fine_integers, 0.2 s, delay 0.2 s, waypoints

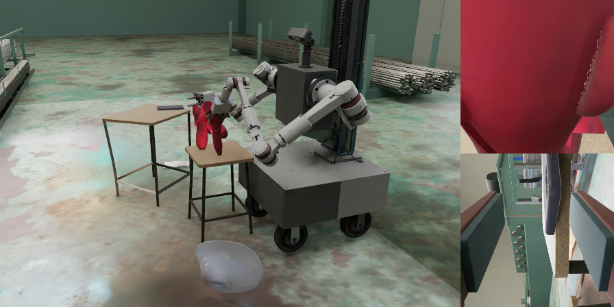R 346 -869 546, 90 43 -1, -1 0 -100, 39. L 393 -172 599, 0 -68 -73, -100 0 0, 54. Camera 983 1679 1142, -32 -88 -34, -94 34 0
34592,-86909,54601,-13931,8830,-8761,3878,39290,-17226,59857,17788,-17793,7009,5401

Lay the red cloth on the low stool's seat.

34621,-86900,54591,-13949,8888,-8706,4000,39295,-15639,57958,18126,-18128,6577,1338
